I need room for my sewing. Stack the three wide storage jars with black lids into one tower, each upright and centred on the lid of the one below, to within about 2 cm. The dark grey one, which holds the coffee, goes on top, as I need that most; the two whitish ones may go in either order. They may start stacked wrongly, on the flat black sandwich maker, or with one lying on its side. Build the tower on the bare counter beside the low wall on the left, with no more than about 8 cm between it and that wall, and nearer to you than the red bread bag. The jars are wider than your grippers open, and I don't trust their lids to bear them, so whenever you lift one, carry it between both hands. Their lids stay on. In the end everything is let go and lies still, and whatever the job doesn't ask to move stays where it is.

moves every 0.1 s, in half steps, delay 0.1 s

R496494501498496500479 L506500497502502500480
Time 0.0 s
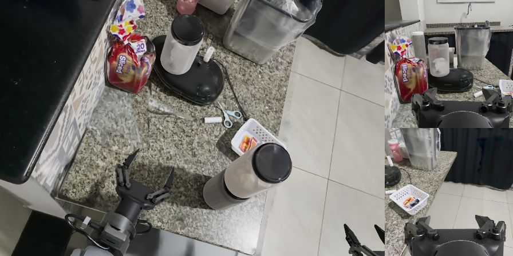C565 R657692269499557582600502500090e633625121 L528693304540530586590501457090e464638165

R492488502498490502479 L511500496502504498480
R487476505496482503485 L520500490503510495485e463494521
R485470505494476503500 L526498487505512495500e456492527
R479462508494470503500 L533500481505516495500
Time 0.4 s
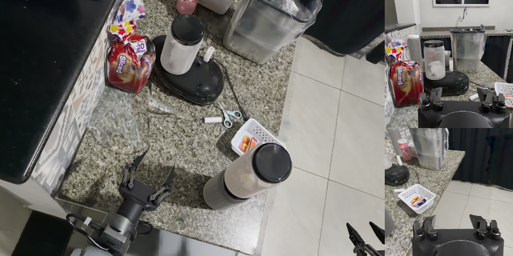C565 R654689269490559580599504509069e637623122 L531692303545527585588500453070e461637166

R476458511494466503500 L539498478507516493500
R467458517494466503500e586462534 L541494478507518495500
R461460520496464503500e589460540 L544492477507518495500
R447468520496462501500 L545486479507518495500
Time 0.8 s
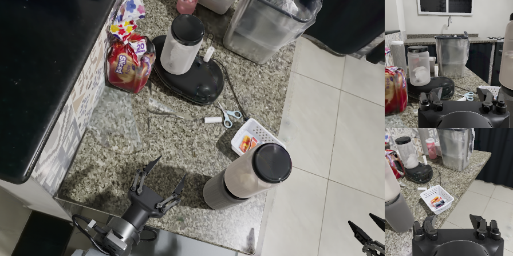C565 R646679272467561572593510535069e652618128 L540690299557519580581499442070e456637170

R444470525498466500500 L546486477507520493500
R459480520500478502500 L530490486505514495500
R457486520502480502500e550480535 L528490486504510497500
R443486521504476501500e555478544 L535482483504514497500
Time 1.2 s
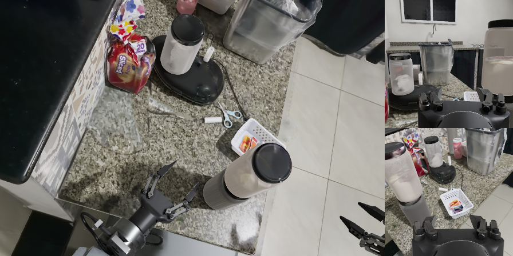C565 R638675276455560566586510550069e663616135 L546688296565515574575499434070e453638173

R439490520502476502500 L537480483505514495500
R434494517504478501500 L536478485505514495500
R426496518506478501500 L537480481504514497500
R426496516506480501500 L535476483504514497500
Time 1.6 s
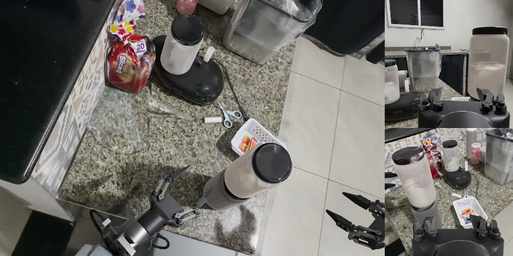C565 R626674279445558560578509562069e672613143 L554685292572511568569499427070e452640175

R425498512509482502500 L535474483504514497500
R422500509511482502500 L535474483504512497500
R425504504509484502500 L533474483502512498500
R453502501504490501500 L520484490502508500500
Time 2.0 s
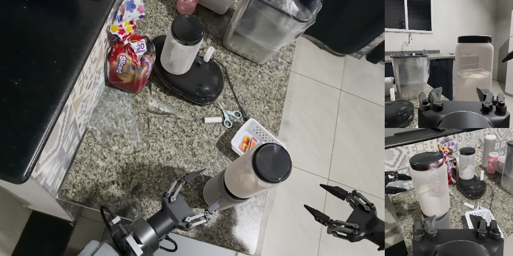C565 R610673283437553557569505572069e680612152 L561680288579509560561499421070e450641178

R461502499504492501500 L515484493502506500500
R462502503508494500500 L517486491502506500500
R459502498506494501500 L517484491502506498500
R465502497504494501500 L515488493
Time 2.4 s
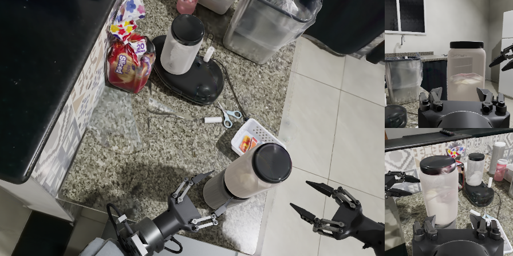C565 R604674283435551556566502575069e683611156 L564677287581508557558500418070e449641180

R471502497504496501500 L513490493500504500500
R481504498 L507492497
R485502497500496502500 L506492497
R485500499 L506494497500502500500
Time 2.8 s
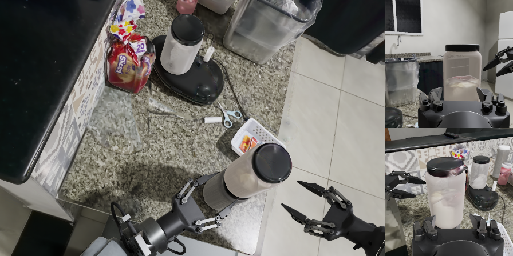C565 R600674283433549556565501576069e684610158 L565676286582508556556500417070e448642180

R485502499502498500500 L507494497
R484500499 L507494497502504500500
R481500498502498502500 L507492497
R485500499 L506494497
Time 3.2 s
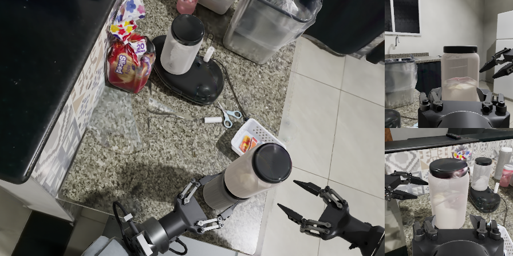C565 R597674283433548556564500577069e685610160 L567675285583508555555500417070e448642181

R491502498 L504496497
R496500499
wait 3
R483500509 L516498509
R471500520 L532498518500502500500
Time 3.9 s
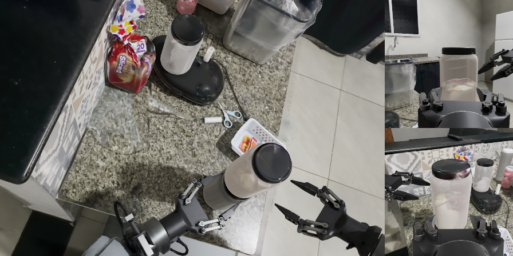C565 R596674283433548556564500577069e686609163 L568675285584508554555501416070e449643181

R463498519 L537496523
R463500519 L535498522
R466498515502496502500 L527500515
R471496508 L522498510
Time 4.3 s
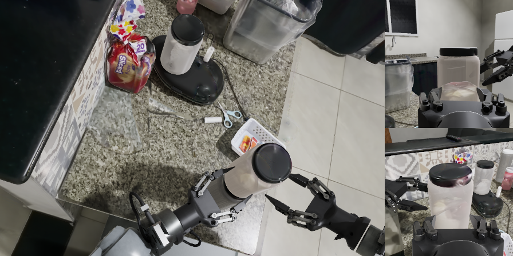C565 R590674288433547557564500577069e691607173 L574674289584507554554501416070e452652184

R475494497500496502500 L515498501500500498500
R471490487 L513496491
R473482485499494504500 L510486490
R473472485499492506500 L508476490
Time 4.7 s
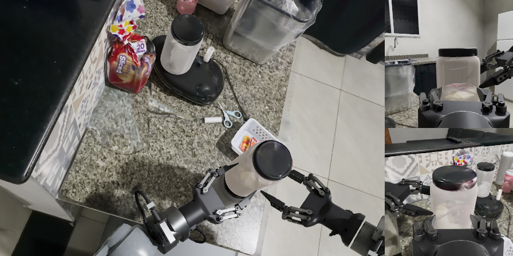C565 R588674290433547558565499576070e693606178 L576674291583507555556501417071e454654185

R462462495501488504500 L497466496501500496500
R452454503501486504500 L487458505501496496500
R453464501503486504500 L487466505
R461476497503488504500 L494476499501500496500
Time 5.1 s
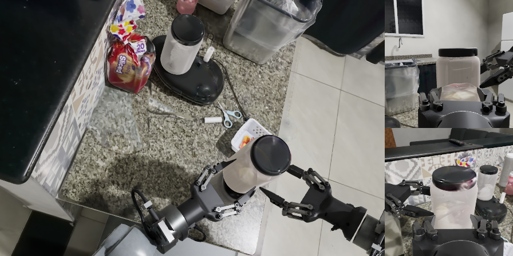C565 R585669292431547555562500579071e694605183 L573669293581507559559500419071e454653184

R466484494500490502500 L499486496
R466482494500490502500 L499484496
R468484492501490504500 L499486494502502498500
R470486492501492504500 L500486492
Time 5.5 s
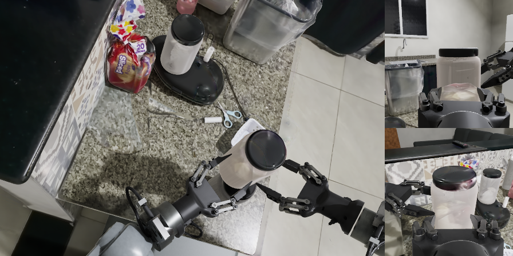C565 R583668293430547553560500580071e695604187 L570669295580507560560500420072e453652183

R474486491501494504500 L506486491
R478486490501494504500 L510486490501504496500
R479486488501494504500 L512488488501506496500
R479488488501494504500 L512488488502506498500
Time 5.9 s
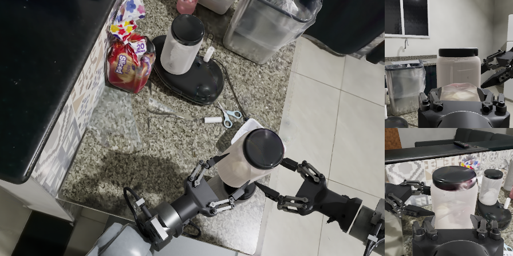C565 R582668294429547553560500580071e696603190 L569668295579507561561500421072e453651183

R479488486500494502500 L512488488502506498500
R479488486501494504500 L512488488
R479488486501494504500 L512488488
R479488486501494504500 L510488490
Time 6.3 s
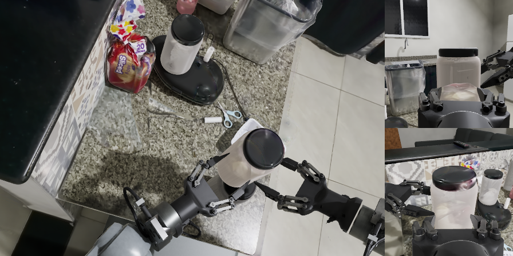C565 R582668294429547553560500580071e696602193 L569668295579507561561500420072e453650182

R463488497501490504500 L494488499502502498500
R447486508500486502500 L477486508502498498500
R430494518500482502500 L460494516504492497500
R421500521500478502500 L449498520503490495500
R429506514500480500500 L458504516502492498500
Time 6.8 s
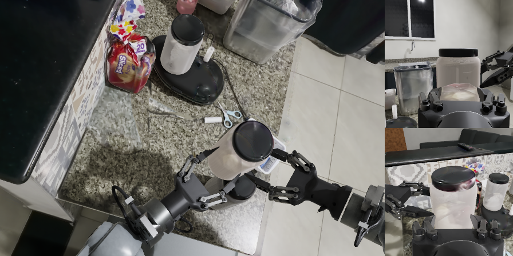C565 R575667299426546549555500583071e696600205 L562668299576505565565500424072e452648181

R429510512500480500500 L458512514502492500500
R423516511500480502500 L452516513502490498500
R419520512500478502500 L448522514502488498500
R418526510498478502500 L450526514502488498500
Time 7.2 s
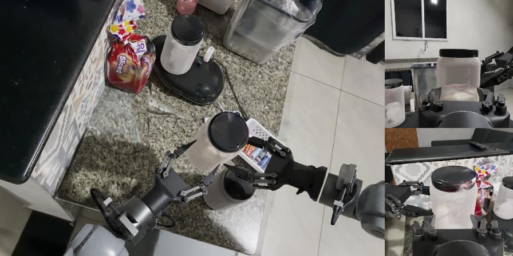C565 R562672305422547540545499589071e692598229 L550672303569504573573500431072e453644177

R418528508498478502500 L451530511502488498500
R419530503498478502500 L451534509500490500500
R421532501499480504500 L453536509500490500500
R420534499499480504500 L455536509502490500500
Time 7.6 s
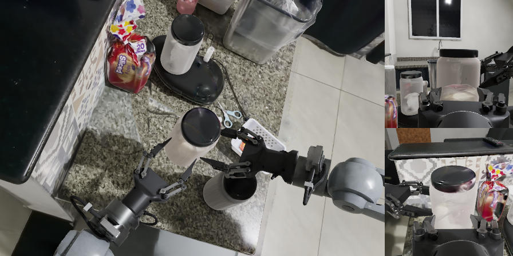C565 R552679309418548533537500593071e685600245 L540679306562504578578500438072e455643175

R422536499499478504500 L455540509502490498500
R422536499501480504500 L458540512500490498500
R423536503501482504500 L458540514500490500500
R423534501499482504500 L458538516502492500500
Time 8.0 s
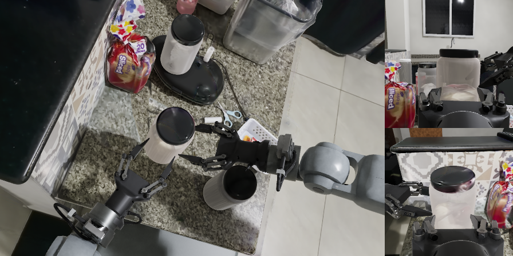C565 R539689313415547524527500596071e675607260 L527689309553504584585499447072e457644173

R425534502499482504500 L461538518502492500500
R425536504499482504500 L463540521502492500500
R424538506499482504500 L464540523502492500500
R426538506499484504500 L464540525502494500500
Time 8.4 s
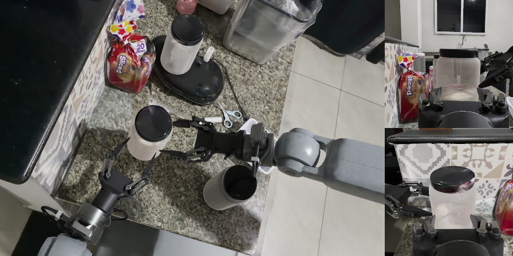C565 R530698317414547517520501598071e666613269 L519698313547504588588499453072e459648175

R428538506499484504500 L466542525502496500500
R428538506499484504500 L468542526504496499500e518538519
R446518496501490504500 L487522517e518528509
R452516493501490506500 L493520516502498500500
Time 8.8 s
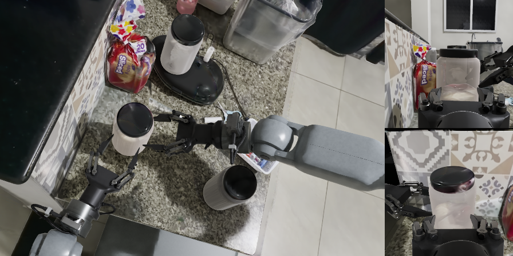C565 R521707323413547512514501599071e654620276 L510707317542504591591500458072e461653178

R454520495499490506500 L495522515
R454524493499490504500 L495524515504500499500
R459518489499490504500 L500518512
R465514486499490504500e478540500 L506514509502502498500
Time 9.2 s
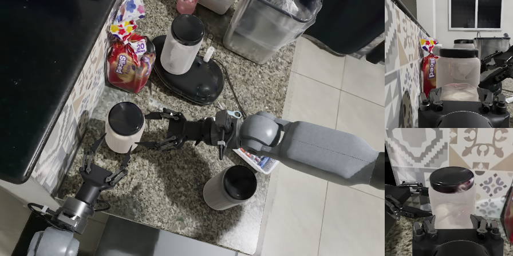C565 R516714326412547509511500599071e648626278 L506714320539504592592500461072e463658180

R468510484499492504500e485540495 L509510506
R470506483497494505500 L513506506504502499500e515516505
R474504481497494505500 L515504505e517516505
R474502481499492504500 L515500505
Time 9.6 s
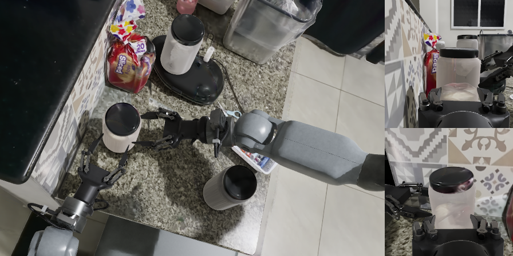C565 R515717327412547508510500600071e646630278 L505717321538504593593500462072e464660181

R473496479499492504500 L513496506
R473498477499494504500e493524493 L515496503
R475500476499494504500e494530491 L517500503
R477500476497494505500 L519498502
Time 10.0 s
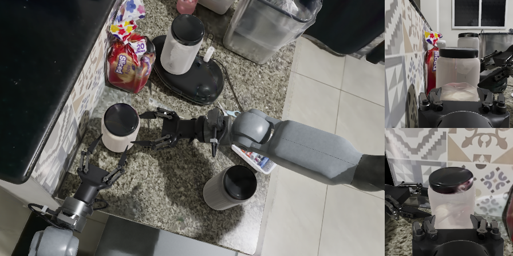C565 R514719328412547508509499600071e645633278 L504719322537504593593500463072e465661182

R481496475497494505500 L521494502
R481494473496492503500 L520494500
R481494473496492503500 L520494498
R479494474498494502500 L520494498
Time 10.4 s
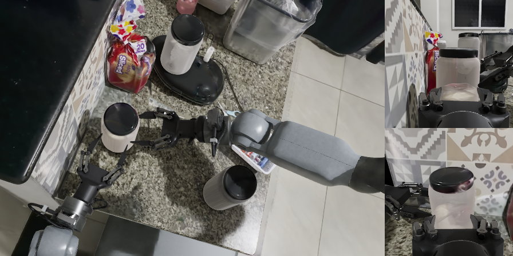C565 R514719328412546507508500600071e645635277 L504720322537504593593500463072e465662182

R479494474498494502500 L520494498
R479494474498494502500 L520494498
R479492474496494503500 L520494498
R479492474496494503500 L520494498
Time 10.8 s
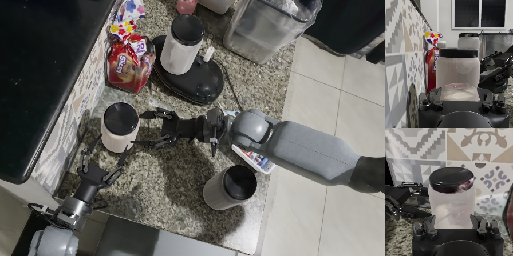C565 R514719328412546508509500600071e645635277 L504720322537504593593500463072e465662182

R496500489498496500500 L507498495500502498500
R515506503500498498500 L492504491
R523504502 L488504482
R529502503 L485504476
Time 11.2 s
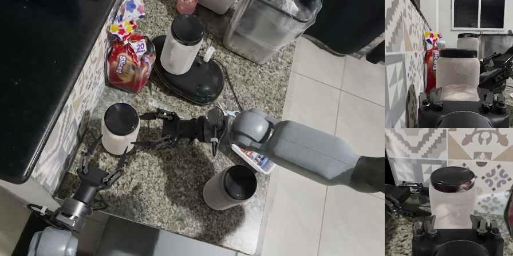C565 R515720327412546506508501600070e645635277 L504720321538503592592499462071e465661182

R532496510e524504485 L491484475494500501500
R530490517502504500500e524504485 L496462478490502500500
R530480527500508502500 L500436480490506500500
R534482526500508500500 L502428479488508500500
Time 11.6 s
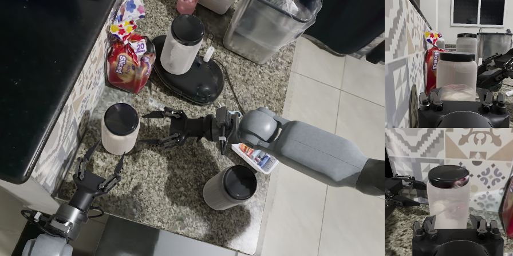C565 R520719329412546508509500600069e649635275 L502716316539508592592497461070e462654178

R529482525500506500500 L505440483490506500500e483448473
R530480527502506500500 L506436489492506500500e483450477
R532478530500508500500 L502430489488506500500
R535478534500508500500 L504424491488508500500
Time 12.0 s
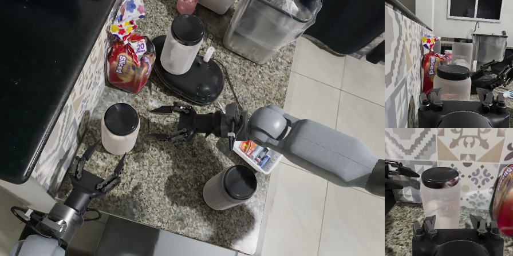C565 R525716333412546511513500599069e652633274 L503704313543516589590493458070e457643173

R538476538502508500500 L511424502488508500500
R540476539502508500500 L512426512486506503500
R540476539500508500500e522494488 L513424516488506502500
R540476539500508500500e518494488 L520432529486508503500
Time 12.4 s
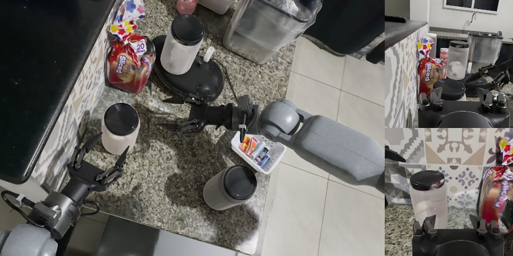C565 R532711340413546516517500598069e656630272 L504691313546526585589488455070e450632173

R541476545500510500500 L522442543487508505500
R539480543500510500500 L525442546491506506500
R537478544502508500500 L527454554491506506500
R537480542502508500500 L530464561491506506500
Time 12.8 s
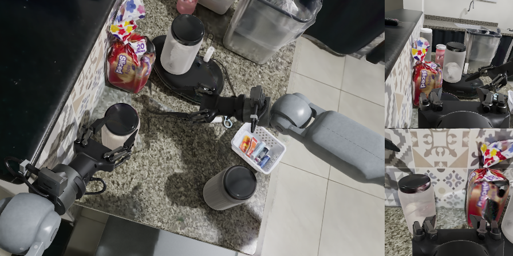C565 R539707347414546521523500597069e659629271 L509680322549539578587485453070e441632184

R535480542500508498500 L529468564493506505500
R532482541500508498500 L531478563493506505500
R531480543502506500500 L531488567493506505500
R530484539500506500500 L531494563495506505500
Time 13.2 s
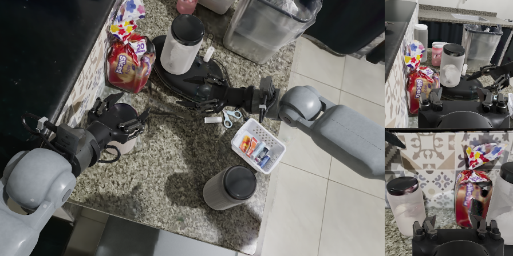C565 R544704354415547524527499596069e659627271 L515676335551546573585485450070e432637205

R530484539500508500500 L529504564495506507500e453468627
R526482538500506500500 L529512566493506507500e451444640
R528484537500506500500 L526516560494508509500
R526484540500506500500 L524522561496506509500
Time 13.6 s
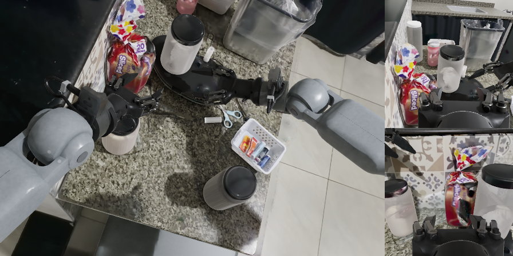C565 R550701361416547528531500595069e659626271 L522678347552551569584487447070e425630231

R524484538500506500500 L525526565496506509500
R522484539502506500500 L525526554496506509500e496402629
R513488524 L505516536497504507500e502444573
R513488526500504500500 L503524538498506509500
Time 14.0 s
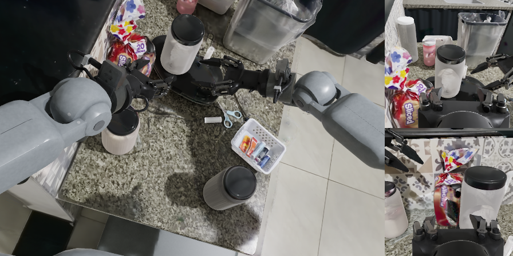C565 R553700367417547531534499594069e659625272 L527682356552555565582489444070e424621251

R519486533500506500500 L516534554498508509500
R524484540500506500500 L523530559497506507500
R515488526 L512512540
R511488524500504500500 L506512531501504504500e512504532
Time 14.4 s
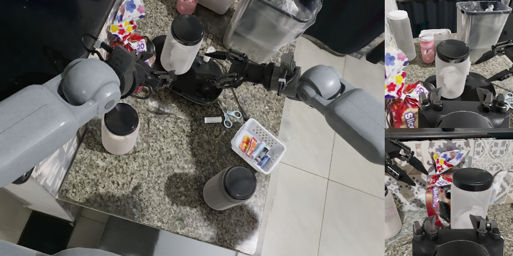C565 R556698373418547533537499593069e658624273 L530688365551560561580493440070e429634258

R511488524 L506520529500508508500e511496537
R513488526 L502520530500506508500
R510490522500504500500 L503514526501504504500
R508492519 L502514520501504504500
